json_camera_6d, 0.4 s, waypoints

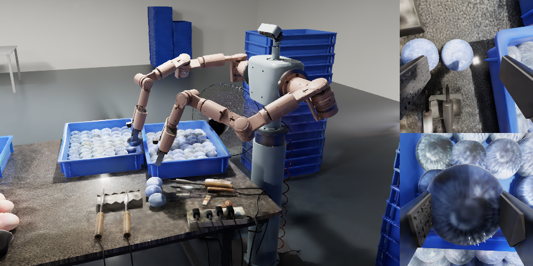R -362 41 2015, -27 93 26, -25 -33 91, 53. L -191 116 1723, -36 81 47, -2 -51 86, 73. Camera 864, 0 -94 -34
{"right": {"position": [-0.362, 0.041, 2.015], "rotation": [-0.929, -0.187, -0.319, -0.247, -0.327, 0.912], "gripper": 0.053}, "left": {"position": [-0.191, 0.116, 1.723], "rotation": [-0.931, -0.302, -0.204, -0.023, -0.509, 0.860], "gripper": 0.073}}

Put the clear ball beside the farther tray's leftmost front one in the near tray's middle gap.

{"right": {"position": [-0.334, 0.002, 2.001], "rotation": [-0.924, -0.194, -0.330, -0.255, -0.332, 0.908], "gripper": 0.049}, "left": {"position": [-0.189, 0.120, 1.724], "rotation": [-0.932, -0.300, -0.205, -0.026, -0.507, 0.862], "gripper": 0.073}}
